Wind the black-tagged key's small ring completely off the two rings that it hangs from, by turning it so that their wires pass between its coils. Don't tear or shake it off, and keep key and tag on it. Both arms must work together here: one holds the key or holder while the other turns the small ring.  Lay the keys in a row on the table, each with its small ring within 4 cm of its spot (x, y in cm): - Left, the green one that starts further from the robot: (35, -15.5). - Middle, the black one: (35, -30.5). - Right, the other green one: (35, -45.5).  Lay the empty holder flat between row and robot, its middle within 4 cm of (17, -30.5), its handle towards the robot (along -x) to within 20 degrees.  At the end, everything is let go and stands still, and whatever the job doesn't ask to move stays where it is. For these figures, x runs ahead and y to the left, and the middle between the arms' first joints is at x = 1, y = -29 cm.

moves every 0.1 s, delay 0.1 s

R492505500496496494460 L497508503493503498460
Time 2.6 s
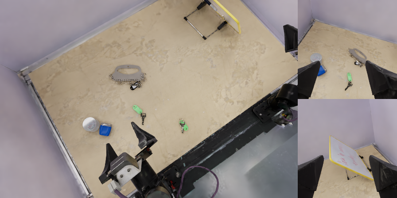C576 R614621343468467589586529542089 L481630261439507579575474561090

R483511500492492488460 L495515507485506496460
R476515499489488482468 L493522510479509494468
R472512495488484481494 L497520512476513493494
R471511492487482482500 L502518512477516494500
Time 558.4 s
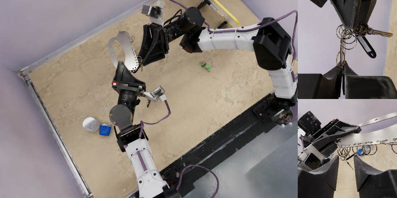C576 R494641321422482441441553561029 L481640319515497599505600503002

R501498499 L503503507500510500499
R501498499 L504506507499510499499
R501498499 L504507506499511499499
R501498499 L505506506498511498499
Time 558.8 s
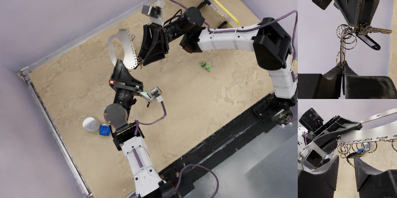C576 R494641321422482441441553561029 L481638320522495598503600504002

R501498498 L504506506498511498499
R501498498 L505506506498511497499
R501498498 L505508506498511497499
R501498498 L504510506497510497499
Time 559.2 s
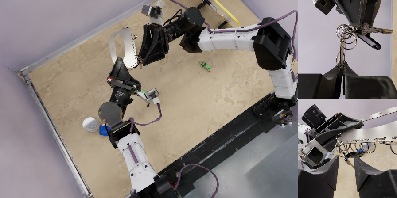C576 R494641321422482440441553561029 L481637321530494595503600505002

R501498498 L504510505497508497499
R501498498 L503509503497506497499
R501498499 L503509502497504497499
L502510502497503497499
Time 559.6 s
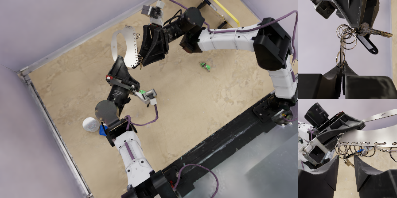C576 R494641320422482440441552561029 L481637322536494593503600505002

L501511503496502496499
L500511503496501496499
L500510502496501497499
L500507501498500498499
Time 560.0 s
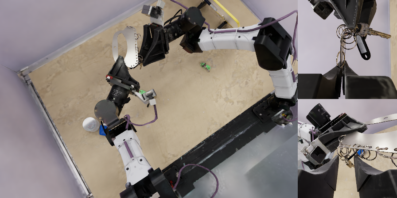C576 R494641320422482440441552561029 L482638322537494593505600504002

L500505501
L500504501
L500502500
hold
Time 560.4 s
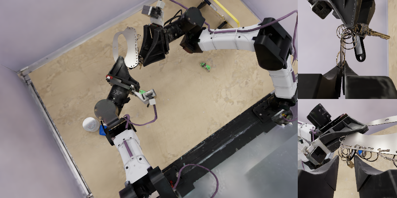C576 R494641320422482440441553561029 L482639322538495593506600503002

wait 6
L501502500
L501502500
R499499499
R498499498
R498499498500500500492
R498499498500500500492
R499498498500500500494
R499499498
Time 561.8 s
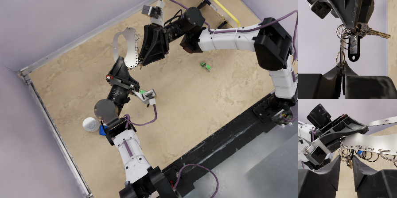C576 R494641320422482441441553562023 L482639322537495593506600503002

R499499498
R499499498
R499499498
R499499499
R499499499
R499499499
R499499499
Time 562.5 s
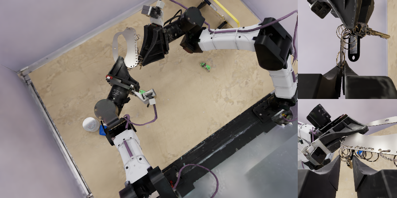C576 R494641320421482441442553561023 L481639322537495593506600503002

R499498499
R500498499
R500498499
hold
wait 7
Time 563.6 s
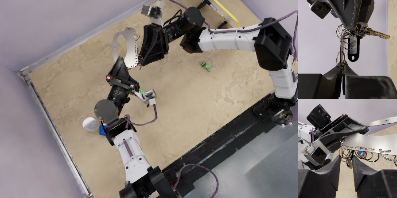C576 R494641320421482441442553561023 L481639322537495593506600503002

hold
R500499499506501505506
R501499499512502510506
R502499499518504514505
R503499502521506516500
R505500504522507517500
